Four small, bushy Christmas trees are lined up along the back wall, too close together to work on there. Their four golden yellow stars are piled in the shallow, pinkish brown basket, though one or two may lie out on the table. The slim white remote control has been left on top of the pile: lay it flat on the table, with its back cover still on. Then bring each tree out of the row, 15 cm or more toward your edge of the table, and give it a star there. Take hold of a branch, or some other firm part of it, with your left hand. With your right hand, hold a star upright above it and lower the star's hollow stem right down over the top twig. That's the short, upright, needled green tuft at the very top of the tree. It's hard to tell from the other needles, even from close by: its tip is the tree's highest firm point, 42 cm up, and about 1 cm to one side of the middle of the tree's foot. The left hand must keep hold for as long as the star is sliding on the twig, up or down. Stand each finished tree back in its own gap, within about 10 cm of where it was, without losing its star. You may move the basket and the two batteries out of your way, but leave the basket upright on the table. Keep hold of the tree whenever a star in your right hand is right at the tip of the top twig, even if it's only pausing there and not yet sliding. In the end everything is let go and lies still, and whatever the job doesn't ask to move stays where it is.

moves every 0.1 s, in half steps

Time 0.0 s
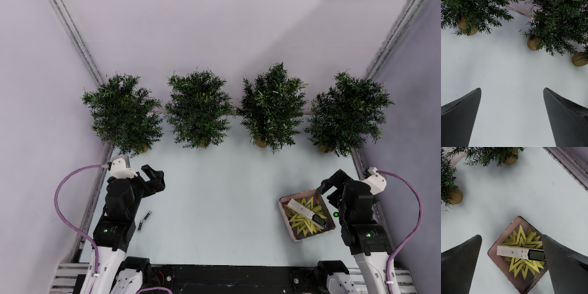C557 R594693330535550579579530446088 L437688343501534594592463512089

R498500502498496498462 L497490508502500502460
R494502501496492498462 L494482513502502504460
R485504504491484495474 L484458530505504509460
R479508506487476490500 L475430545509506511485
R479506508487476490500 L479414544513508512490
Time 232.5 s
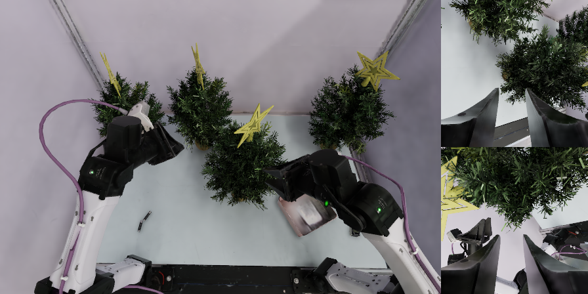C557 R529651323455561565525579444034 L465651347538554575583445497037

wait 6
R497506506
R492514513500496500500
R485530526500494500500
R480542538500492500500
R477546542500492498500
R477536542502494498500
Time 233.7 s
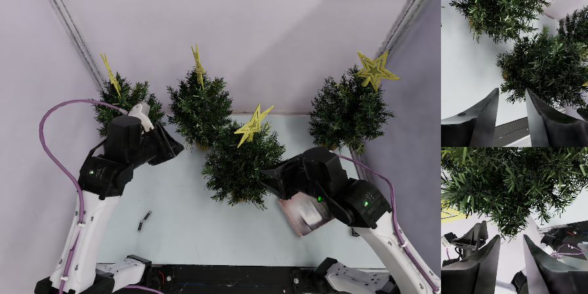C557 R526656326453563562527577442034 L465651346538554575583445498037

R478524536506494501500
R482518532506496501500
R487520529506498501500
R491518527
R491520525
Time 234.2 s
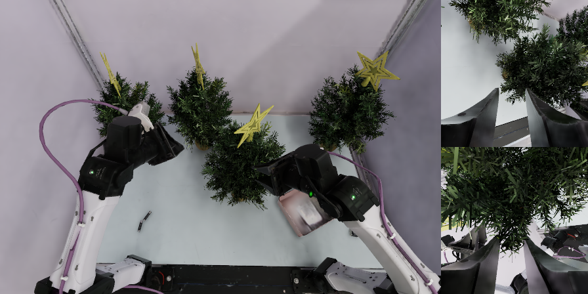C557 R523659329451562562527578443034 L465651346538554575583444497037

R491518525
R491518525
R493518523
R496516520
R498514516
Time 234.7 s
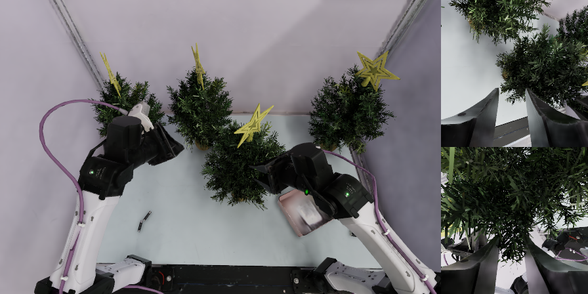C557 R522660331451561562527578444034 L465651346538554575583444497037

R500512514
R501512512
R503514512
R503514512502500498466
R503512510502500498466
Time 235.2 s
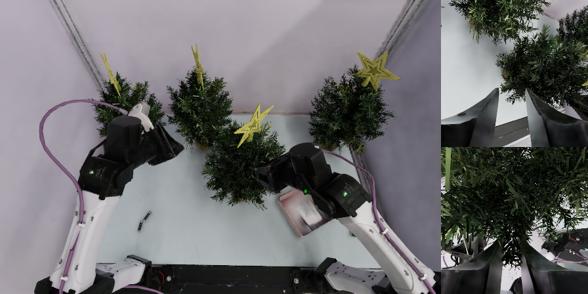C557 R522661332451561562527578444017 L465651346538554575583444497037

R501504506502498498478
R499502506502498498487
R499502506502500498488
R499502506502500500488
R499502506
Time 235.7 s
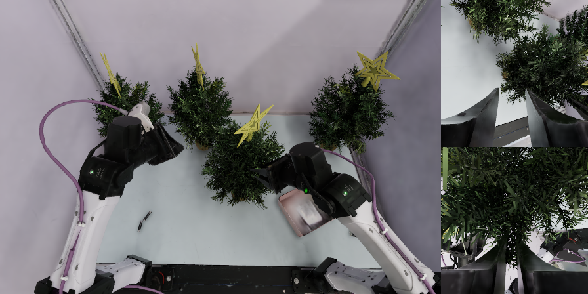C557 R522662332451561562528578445013 L465651346538554575583445498037

R498502504
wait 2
R500498502
R500492502
R500484502
R500478502
R500474500
R502470498
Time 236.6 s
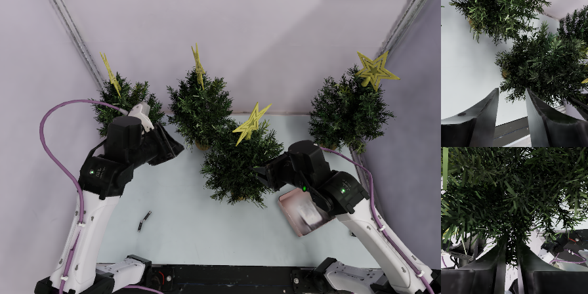C557 R521661333451562562528578444013 L465652346538554575583445498037

R505470494
R505472493
R507472491
R507472491
R507472491
R507472491
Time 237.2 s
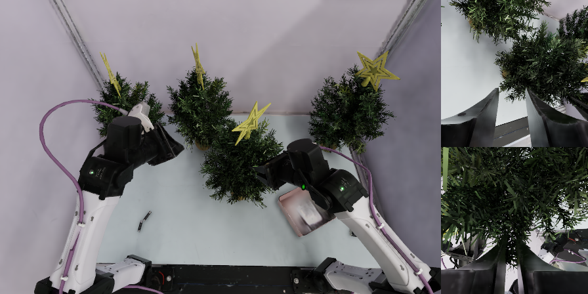C557 R521661333451563561529577444012 L465651346538554575583445498037

R507472491
R505472493
R502474496506502505490
R500476500507502505490
R498478504507502505490
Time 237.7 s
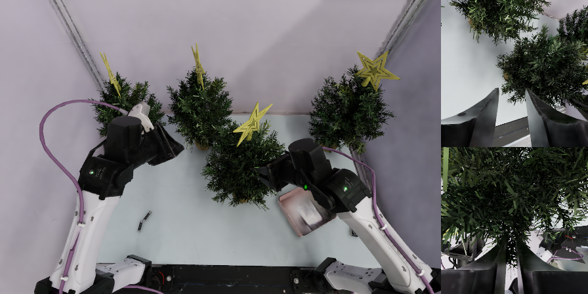C557 R522661332452565560530576442012 L465651346538554575583445498037

R498478504507502505490
R498478504507502507490
R498482504506502505490
R498486504506500505490
R498488502504500504490
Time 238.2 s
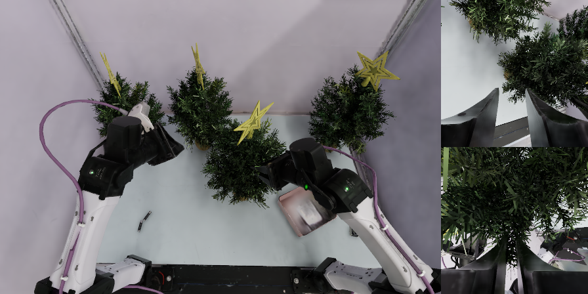C557 R522659333452563561529577443012 L465651346538554575583445498037

R498488502
R498492500
R498494500
hold
hold
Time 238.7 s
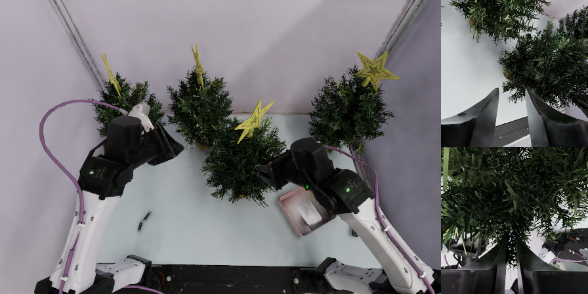C557 R522658333452562562528578444012 L465651346538554575583445498037

hold
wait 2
R500494500
R500484500
R508470503500502498490
R514468504496504496490
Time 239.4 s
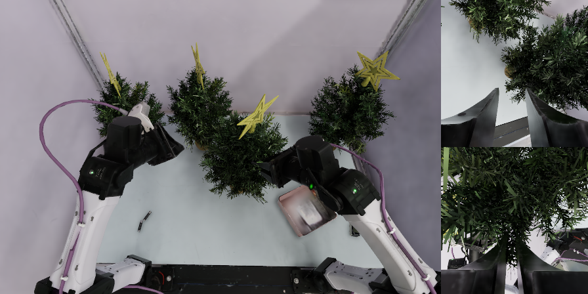C557 R522651332450557565526581448012 L465651346538554575583445498037

R529482511493510493490
R542498519489514491490
R557520529485520490490
R564532538485524490490
R565538552485526490490
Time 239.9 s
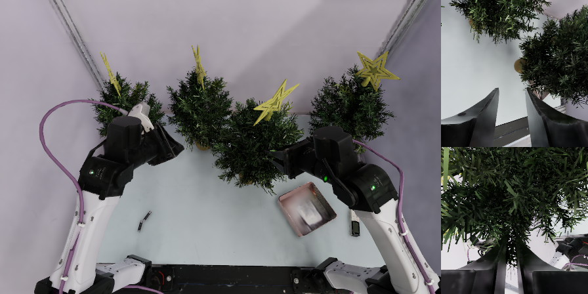C557 R532645337457556571519582446012 L465651346538554575583445498037

R566538560487528490490
R546534552487522492490
R539530561489522495490
R536526569491524495490
R534524568491524495490
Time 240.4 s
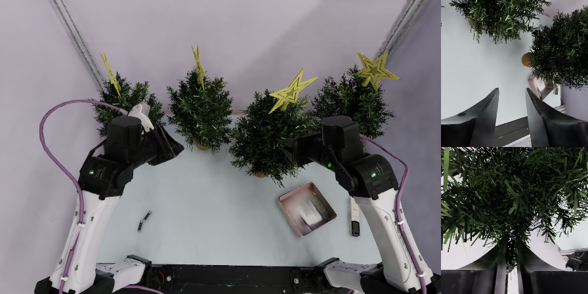C557 R541646348469559575511580441012 L465651346538554575583445498037

R535524581493528495490
R532522590494530495490
R526520588494530495490
R523518595496530496490
R521516601496530496490
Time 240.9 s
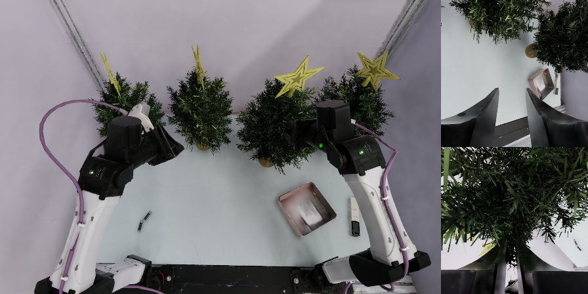C557 R545647362481560577503579439012 L465651346538554575583445498037

R521514597498528496490
R519516601496526496490
R519520599496524496490
R516522588494520495490
R517534584493516495490
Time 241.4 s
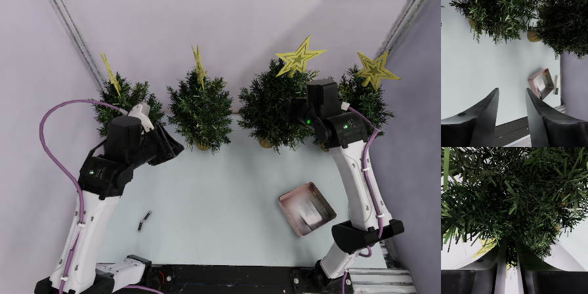C557 R545645381489557581494581442012 L465651346538554575583445498037

R515542578489514493490
R516544558487512492490
R512554550487508492490
R514560538487504492490
R512560532487504492490
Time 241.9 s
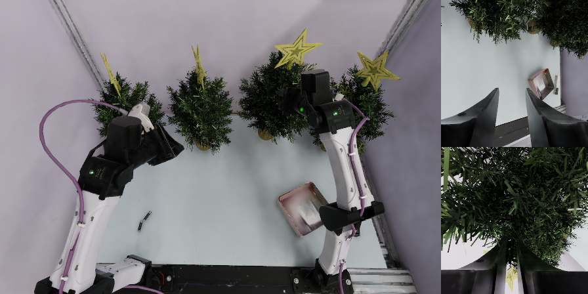C557 R545647392492557582492581442012 L465651346538554575583445498037

R511552527489502493490
R505550529491500495490
R503544529493498495490
R501540528494498495490
R501536526494496495490
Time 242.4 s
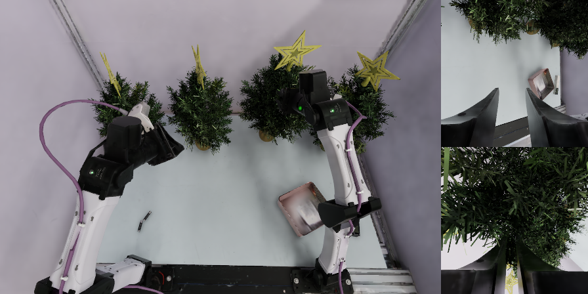C557 R546651395493559580492580440012 L465651346538554575583445498037

R499536522494496495490
R498534518494496495490
R498534514494496495490
R498538514494496495490
R499544512493496495490
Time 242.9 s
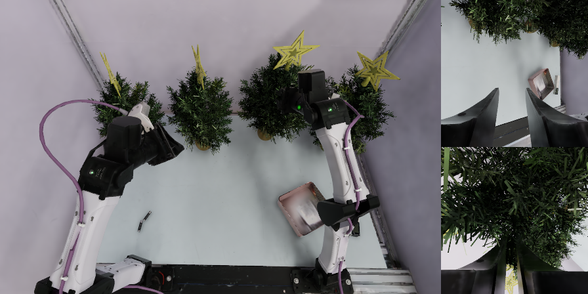C557 R546653397492559580492580440012 L465651346538554575583445498037

R501546510493496493490
R502536504493496493490
R504522500497498494490
R504512498
R504514498
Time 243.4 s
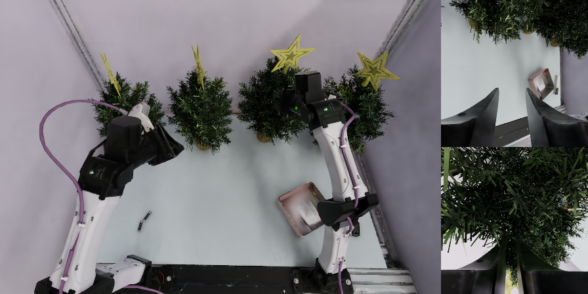C557 R545656398492561579493579439012 L465651346538554575583445498037

R506514497496498496490
R507510493496498496490
R507500493
R505496493
R503496492
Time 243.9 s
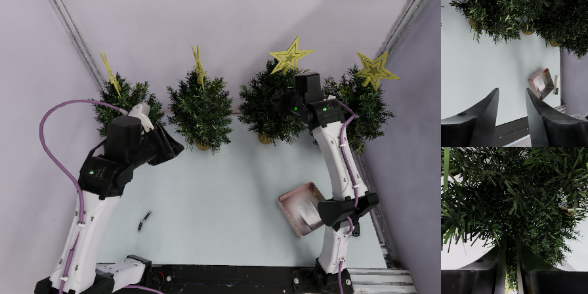C557 R546658399492562578495578438012 L465651346538554575583445498037

R501496492
R501498494
R500502496
R500506498
R500508498
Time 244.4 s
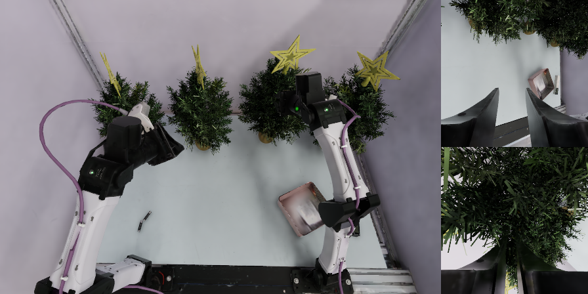C557 R546657398492561579495579438012 L465651346538554575583445498037

R500508498
R500506500
R500504500
hold
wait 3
R500508502
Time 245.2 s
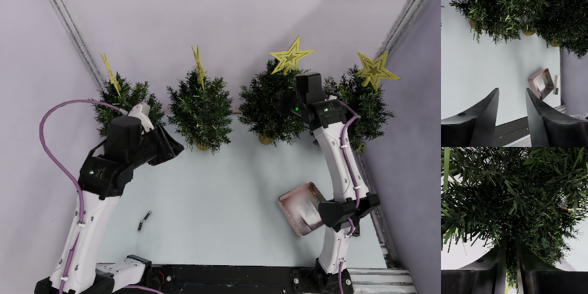C557 R546658397492562578495578438012 L465651346538554575583445498037

R500516502
R500528502498500500490
R500526502498500500490
R498530500496500500490
R498544500490500497490
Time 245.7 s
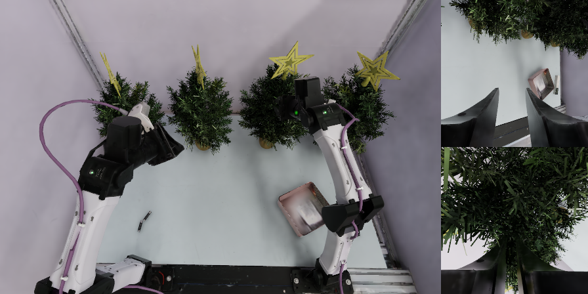C557 R546661396492564577495577436012 L465651346538554575583445498037

R498552498486500496490
R498560498482500496490
R498558498480500496526
R498554496480500496526
R500544482481500494523
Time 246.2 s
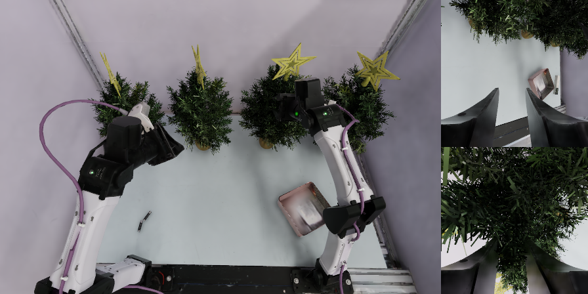C557 R546662396492563577495577436035 L465651346538554575583445498037

R501532470483500494500
R505510442481500494500
R510492417481500494500
R511484403479500494500
R510480398479500494500
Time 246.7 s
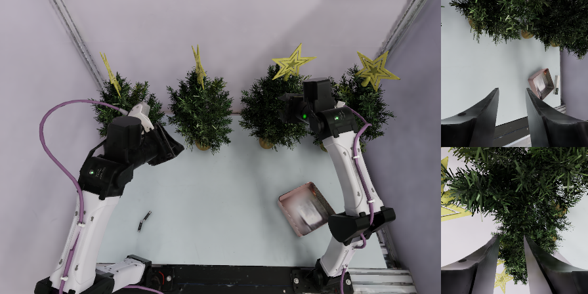C557 R548652386492561579495579438036 L465651346538554575583445498037

R503472424488502497500
R498470449496502500500
R497500473492504497500
R497526490486504496500
R496550498481504494500
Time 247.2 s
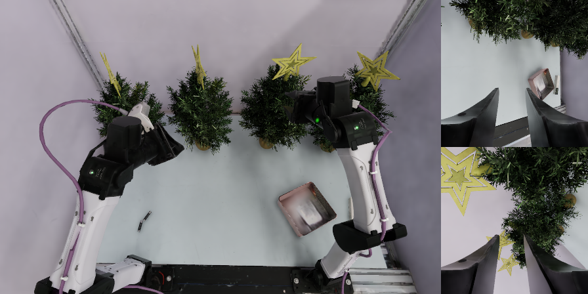C557 R549639378490554584494583445036 L465651346538554575583445498037

R494556499479502494500
R494556499479502494500
R494556499479502494500
R494554501479502494500
R496548504482502496500
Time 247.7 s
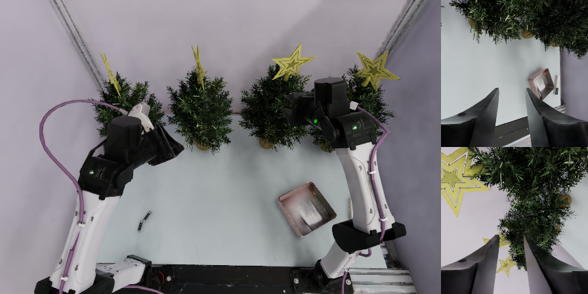C557 R548642378491558581495581442036 L465651346538554575583445498037

R497540506486502496500
R500524502492502497500
R502512500
R500508502
R500508502
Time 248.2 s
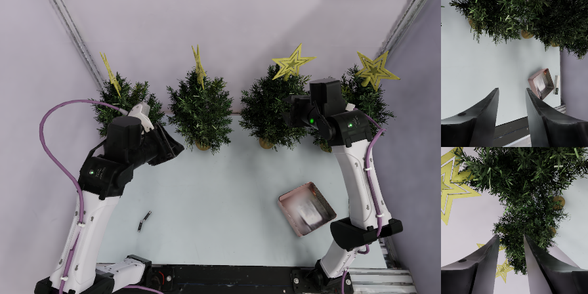C557 R548645378493561579495578438036 L465651346538554575583445498037

R500506502
R500504502
R500494502
R500492502
R500492502
R500492502
R500494502
R500492500
R500492502
R500494500
R500494500
